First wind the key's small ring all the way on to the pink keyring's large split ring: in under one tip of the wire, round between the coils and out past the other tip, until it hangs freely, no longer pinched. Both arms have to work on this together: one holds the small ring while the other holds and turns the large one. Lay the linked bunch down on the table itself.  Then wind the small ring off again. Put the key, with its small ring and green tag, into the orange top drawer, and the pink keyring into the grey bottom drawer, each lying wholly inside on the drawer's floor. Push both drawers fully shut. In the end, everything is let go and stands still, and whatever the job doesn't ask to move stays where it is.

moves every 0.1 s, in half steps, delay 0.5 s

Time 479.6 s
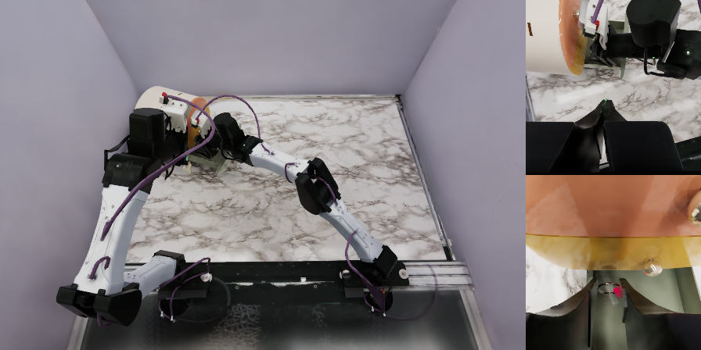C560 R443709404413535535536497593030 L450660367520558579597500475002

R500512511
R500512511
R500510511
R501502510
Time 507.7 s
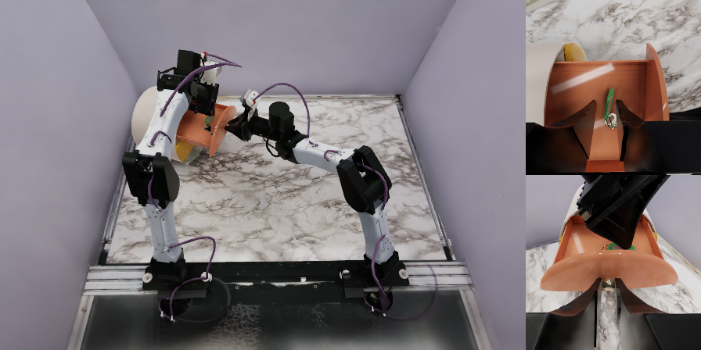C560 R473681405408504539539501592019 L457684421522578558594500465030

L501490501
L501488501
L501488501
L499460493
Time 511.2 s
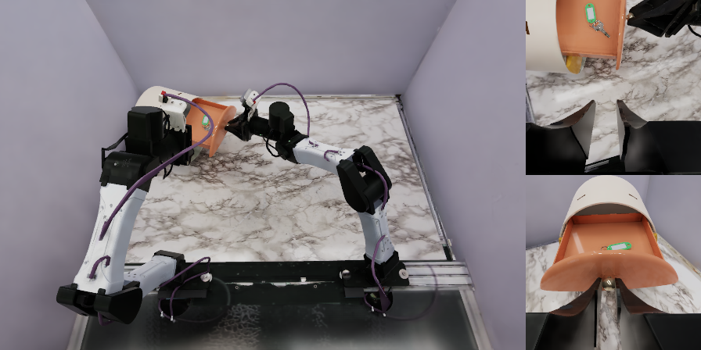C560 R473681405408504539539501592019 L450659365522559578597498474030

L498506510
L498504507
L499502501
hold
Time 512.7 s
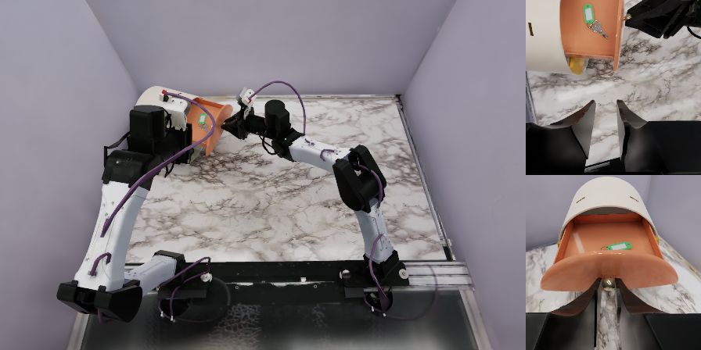C560 R467681408407503538538501593019 L450660367519559578597500476030

R456500517
R463500516
R460500516
R466500516
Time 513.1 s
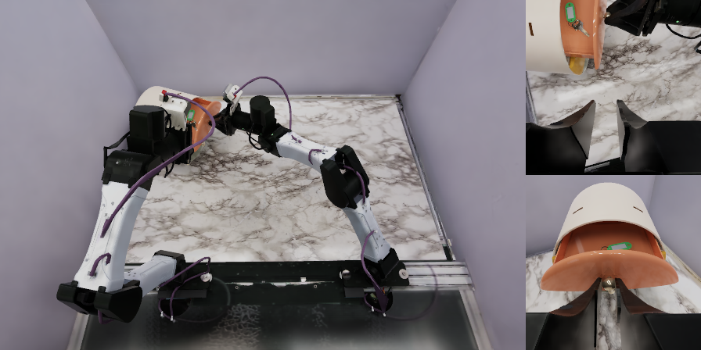C560 R457681411407503537537501593019 L450660367519559578597500476030

R471502513
R476502512
R477502511
R478502512
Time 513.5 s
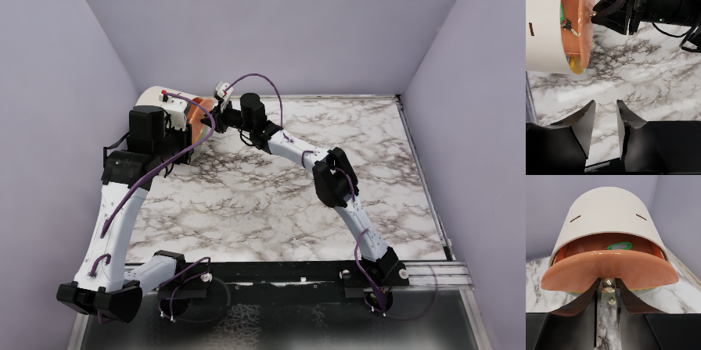C560 R451681413407504537537501593019 L450659367519559578597500476030

R480502511
R480502511
R484502509
R488502508
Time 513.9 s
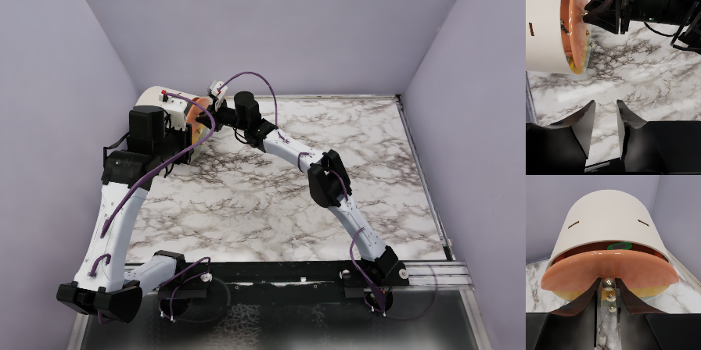C560 R448681414407504537537501593019 L450659367519559578597500476030

R493502507
R494502506
R494502506
R494502506
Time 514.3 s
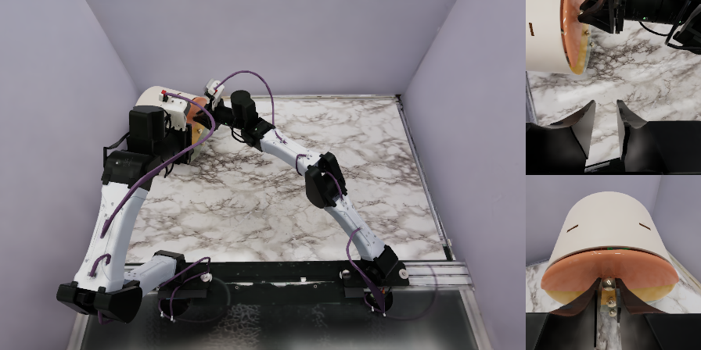C560 R445681415407504537537501593019 L450659367519559578597500476030

R496502504
R496502504
R497502503
hold
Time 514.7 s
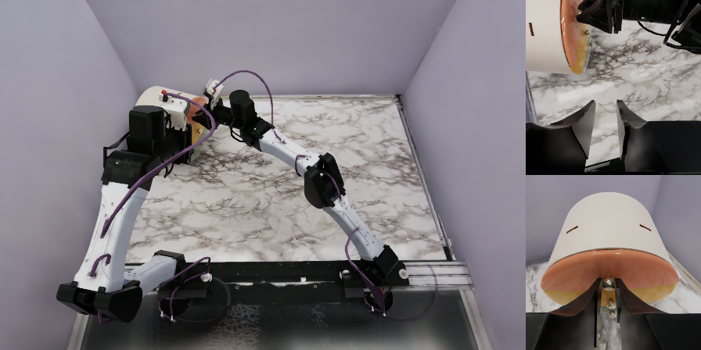C560 R445681415407504537537501593019 L450659367519559578597500476030

hold
hold
R501502504
R501502504
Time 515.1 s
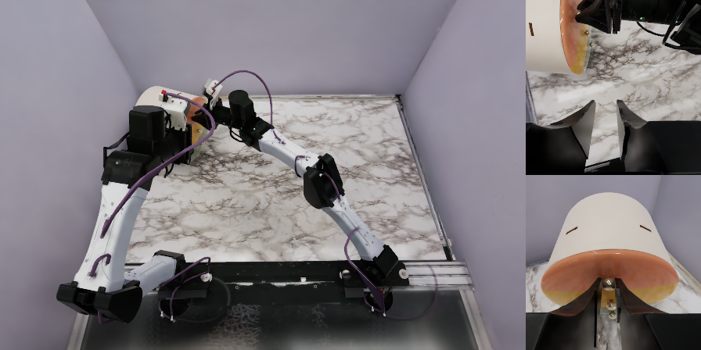C560 R444681415407504537538501593019 L450659367519559578597500476030

R503502503
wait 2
R503502503500502500521
R503502503500502500521
R501502501500500500518
hold
R500504497
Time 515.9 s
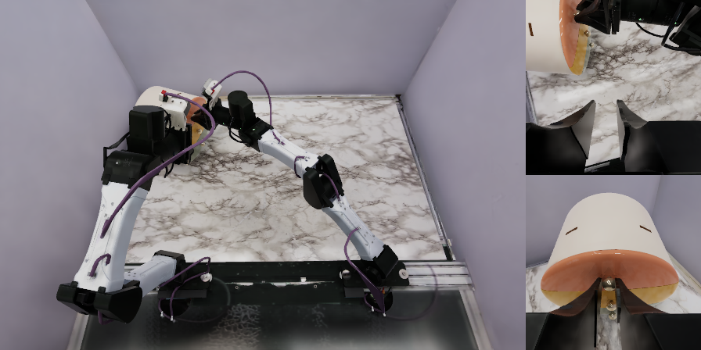C560 R444681415408504538538501592019 L450659367519559578597500476030

R501504499
R500504497
R500504497
R499504496
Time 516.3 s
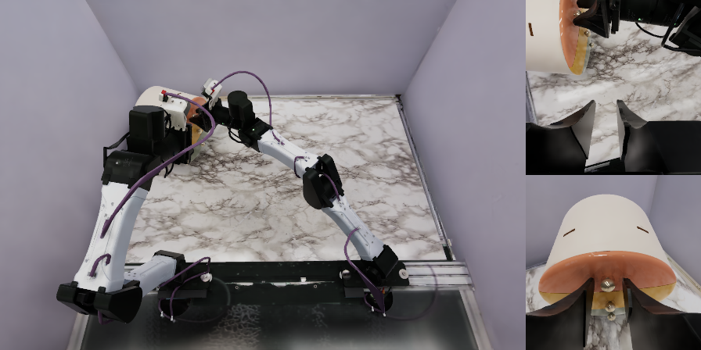C560 R444681416408503540540501592038 L450659367519559578597500476030

R520502489
R540502481
R567490472
R586426471510500510500
R568370488521502519500
R542350501526502525500
R534366501523502522500
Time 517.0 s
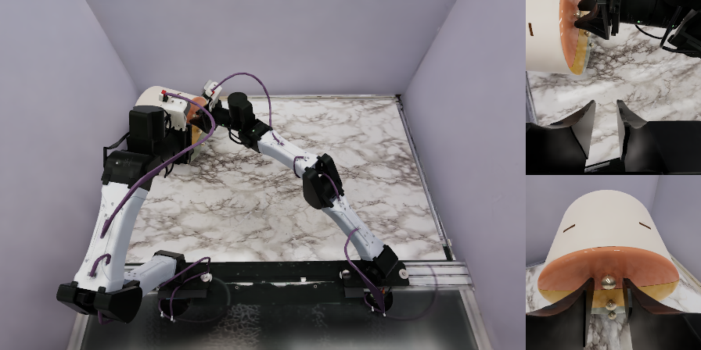C560 R445690414408510538539503592038 L450659367519559578597500476030

R553410483515500513500
R573438475508500506500
R578430478510500507500
R571408488514500512500
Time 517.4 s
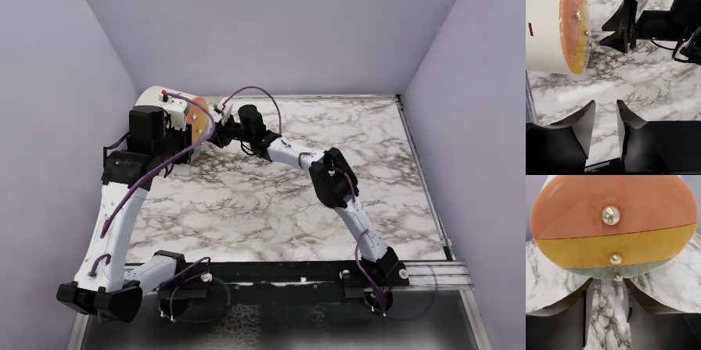C560 R456691410408512538539505592038 L450659367519559578597500476030

R555404489517500515500
R546414487514500512500
R537428487512498510500
R531436490510500507500
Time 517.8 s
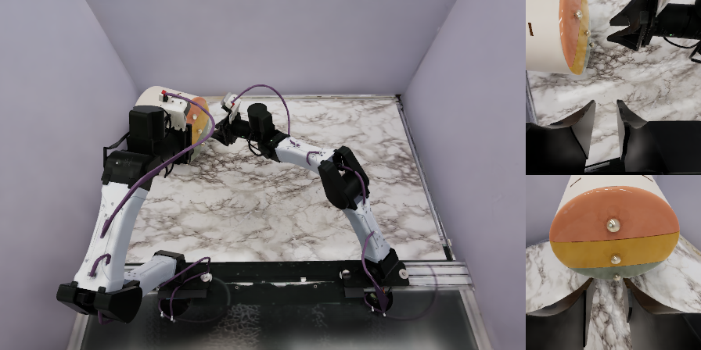C560 R463690407408512538539505592038 L450660367519559578597500476030

R530440494510500507500
R530440494510500507500
R530438494510500507500
R530438494510500507500
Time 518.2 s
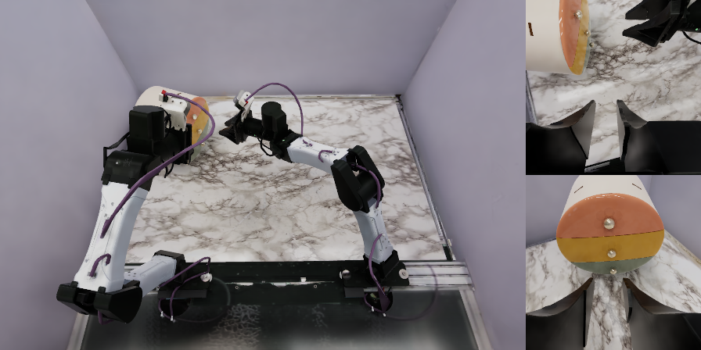C560 R470684405408508538539504592038 L450660367519559578597500476030

R526438495510502507500
R520442498510502507500
R516446499510502507500
R513448502508500506500
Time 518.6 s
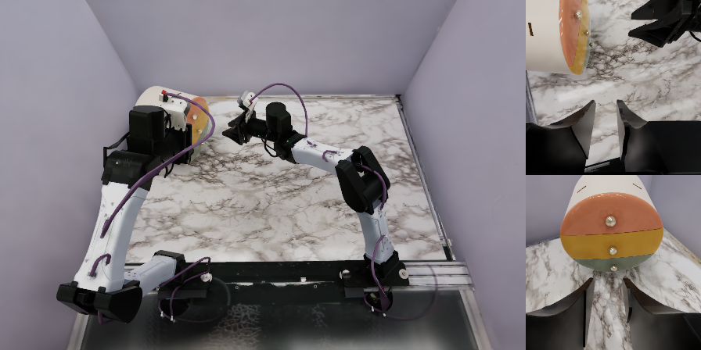C560 R472684404408508538538504592038 L450660367519559578597500476030

R513450502508500506500
R513450502508502506500
R511452500508502506500
R507462499507502504500
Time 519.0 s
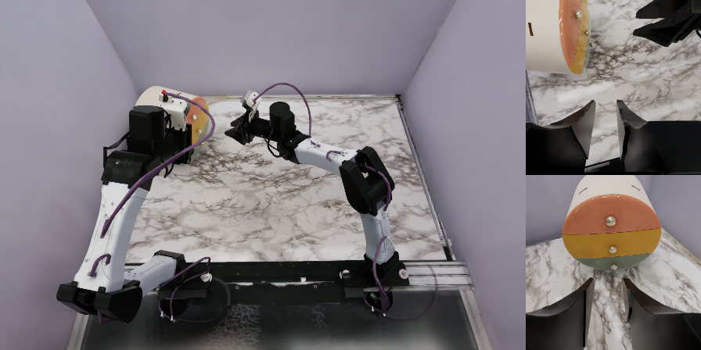C560 R474682403408507538538503592038 L450660367519559578597500476030

R503482500
hold
R498514504
R498514504
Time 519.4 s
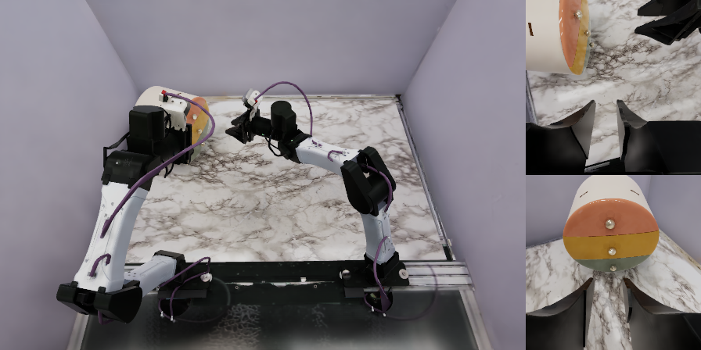C560 R475678403408505538538502592038 L450660367519559578597500476030

R498514504
R497514503
R497514503
R499514501
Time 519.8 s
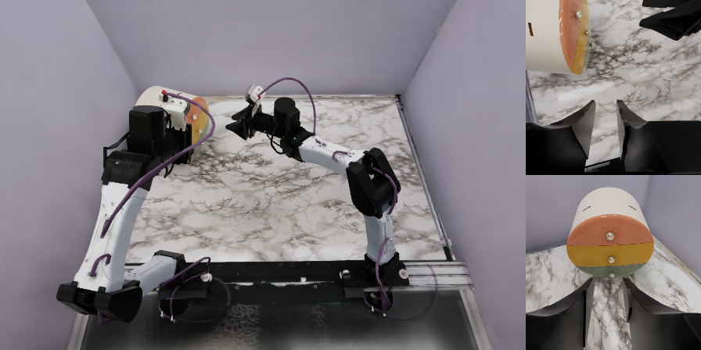C560 R476674403408502539539500592038 L450660367519559578597500476030

R499512501
R499512501
R499512501
R499512501
R499512501
R499510501
R499506501
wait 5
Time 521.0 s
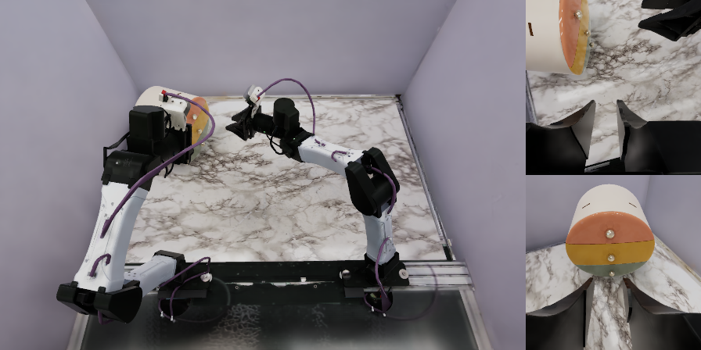C560 R476676403408503538539501592038 L450660367519559578597500476030

hold
hold
hold
hold
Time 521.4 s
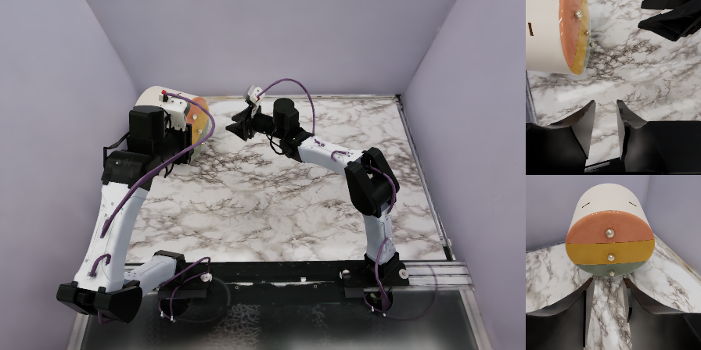C560 R476676403408503538539501592038 L450660367519559578597500476030

done
